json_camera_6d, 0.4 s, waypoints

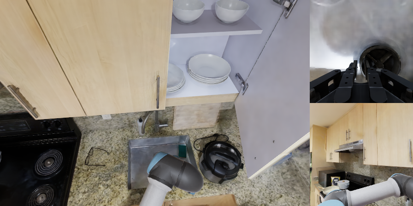R 137 580 1350, 0 66 75, 98 -13 11, 15. Camera 1432, 0 -66 -75
{"arm": {"position": [0.137, 0.580, 1.350], "rotation": [-0.173, -0.739, 0.651, 0.985, -0.132, 0.112], "gripper": 0.015}}

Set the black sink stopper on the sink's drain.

{"arm": {"position": [0.137, 0.564, 1.332], "rotation": [-0.172, -0.739, 0.651, 0.985, -0.131, 0.112], "gripper": 0.000}}
